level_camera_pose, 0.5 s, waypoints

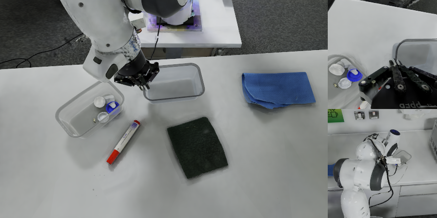R -56 509 332, 22 97 6, 97 -22 12, 3. Camera 552, 0 89 46, 100 0 0
R486627333522597506597478512003

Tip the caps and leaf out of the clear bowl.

R487628333524597504596476512000
